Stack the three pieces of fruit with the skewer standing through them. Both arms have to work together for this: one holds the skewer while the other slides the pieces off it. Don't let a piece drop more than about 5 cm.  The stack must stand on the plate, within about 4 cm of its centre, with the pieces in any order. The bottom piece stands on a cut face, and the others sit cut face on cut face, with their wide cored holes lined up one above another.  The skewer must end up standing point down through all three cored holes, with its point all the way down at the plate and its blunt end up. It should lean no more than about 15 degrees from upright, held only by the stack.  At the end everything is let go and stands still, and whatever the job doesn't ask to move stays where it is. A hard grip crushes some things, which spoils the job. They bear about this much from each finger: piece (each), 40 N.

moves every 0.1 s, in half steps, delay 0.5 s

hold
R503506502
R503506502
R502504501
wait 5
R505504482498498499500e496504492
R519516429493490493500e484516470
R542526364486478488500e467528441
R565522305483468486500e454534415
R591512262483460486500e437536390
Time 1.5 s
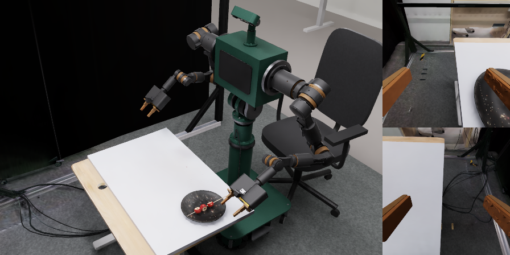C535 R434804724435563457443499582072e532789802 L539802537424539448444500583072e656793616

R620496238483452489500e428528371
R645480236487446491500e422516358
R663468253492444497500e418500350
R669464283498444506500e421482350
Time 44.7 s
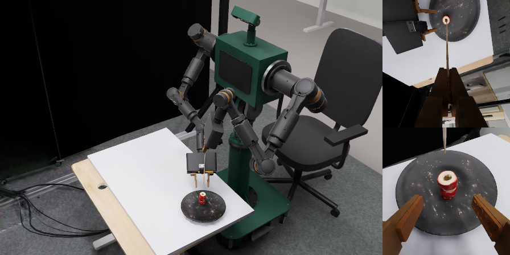C535 R514821590503561421400500496048e478771718 L513761580467595500504501400001e571749542

hold
L500506500
L500510500
L502512501
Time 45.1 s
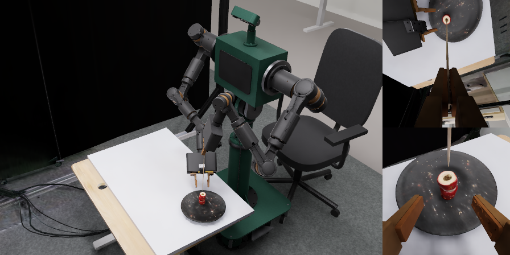C535 R514821590503561421400500496048e478771718 L513763580468595500504501400001e573751542

L501512503
L499518502
L497522501
L500524500
L500524500
L500514500
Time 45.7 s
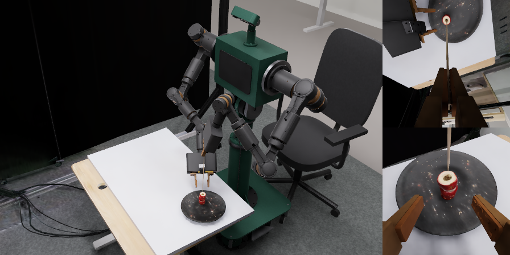C535 R514821590503561421400500496048e478771718 L513765580468595500504501400001e574752542

L500512500
L500516500
L500516500
L500514500
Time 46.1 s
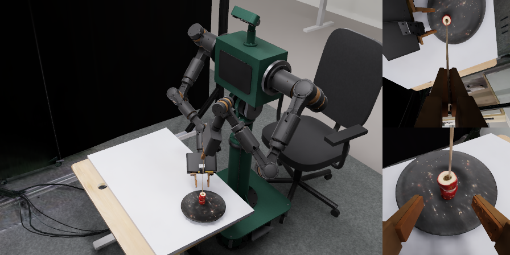C535 R514821590503561421400500496048e478771718 L512770580468595500504501400001e576755543

L503514499
L503512499
L500510500
L500510500
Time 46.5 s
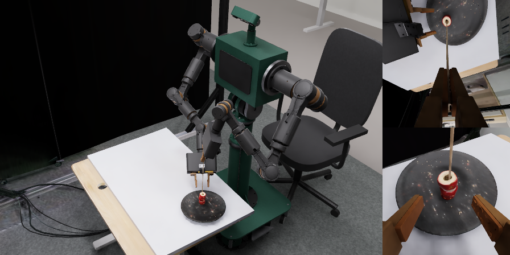C535 R514821590503561421400500496048e478771718 L512773580468595500504501400001e577757543

L500510500
L500508500
L500508500
L500508500
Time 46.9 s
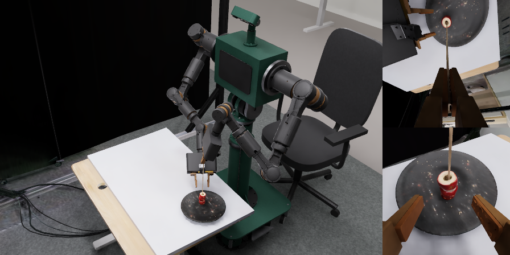C535 R514821590503561421400500496048e478771718 L512775580468595500504501400001e579758543

L500508500e508496491
L500504500e508492488
L501504498
L500506500
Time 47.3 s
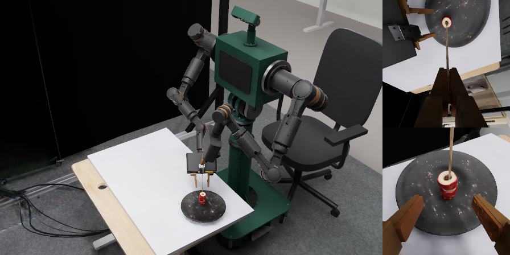C535 R514821590503561421400500496048e478771718 L512777580468595500504501400001e580759543

L502508501
L501508498
L501508498
L500506500
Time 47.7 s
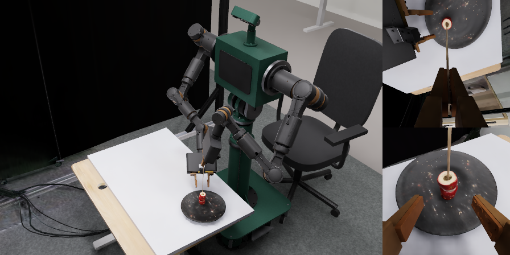C535 R514821590503561421400500496048e478771718 L512779580468595500503501400001e581759542

L500506500
hold
Le503494492
Le503492492
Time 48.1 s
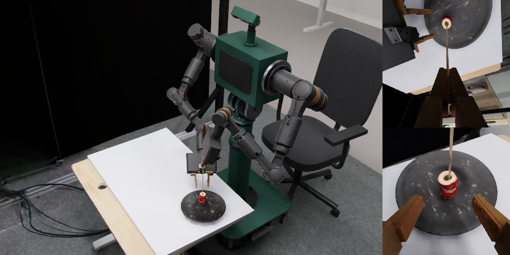C535 R514821590503561421400500496048e478771718 L512780580468595500504501400001e581759542

hold
hold
hold
L489500502499500497500
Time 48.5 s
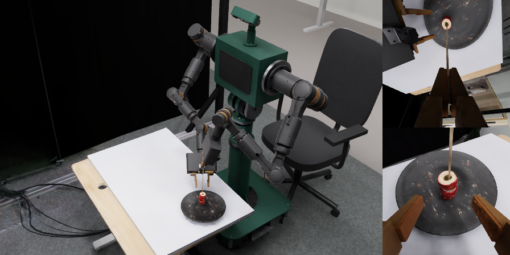C535 R514821590503561421400500496048e478771718 L513781580468595500503501400001e582759542

L478500504498500492500
L485498504499500494540
L494496501500500500540
L500498500500500500540
L500500500500500500540
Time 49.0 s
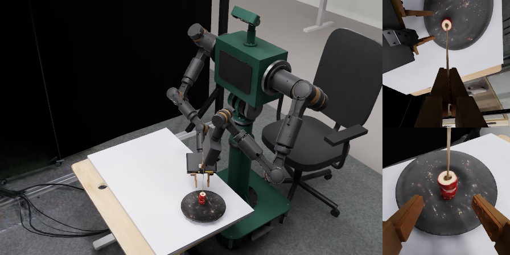C535 R514821590503561421400500496048e478771718 L512781580469595500504501400001e581759541

R501490506 L500488500500500500539
R500482510 L500476500500500500528
R500480510 L497472501500500500516
R499478512 L497472501500500500505
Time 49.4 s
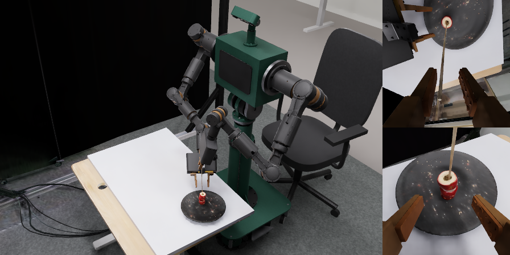C535 R514821590503561421400500496048e478771718 L510781581471596499504500400032e578757542

R499478512 L500472500
R499480512 L500474500
R498480511 L497474501
R499480512 L498472499
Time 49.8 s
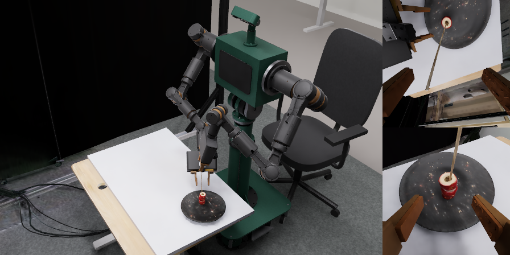C535 R514818592503561421400500496048e477771718 L510778581472596499504500400072e577755542

R499480512 L500472500
R500480510 L499472502
R499488504 L497484501
L498496499
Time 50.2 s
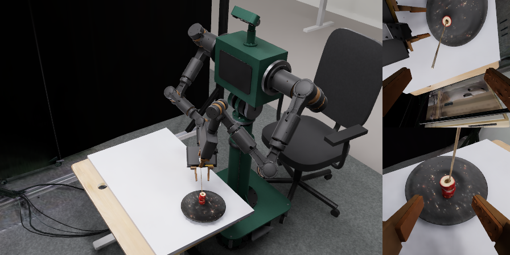C535 R514813594503561421400500496048e474770720 L510772581472596499504500400072e574752542

hold
hold
hold
hold
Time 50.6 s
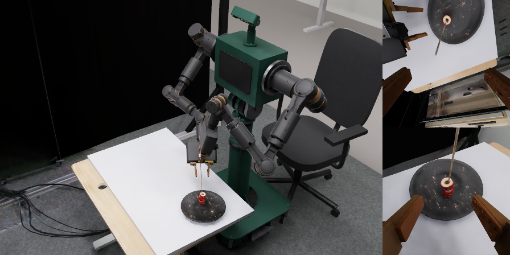C535 R514809596503561420400500496048e472770720 L510767581472596499504500400072e572749542

hold
hold
hold
hold
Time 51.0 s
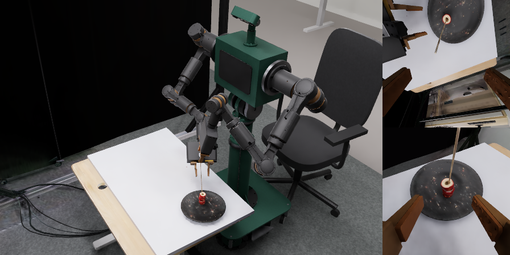C535 R514809596503561420400500496048e472770720 L510767581472596499504500400072e571748542

hold
hold
hold
hold
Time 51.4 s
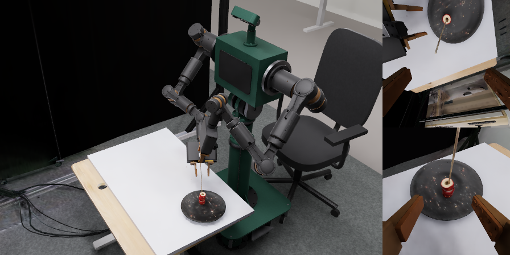C535 R514809596503561420400500496048e472770720 L510767581472596499504500400072e571748542

done
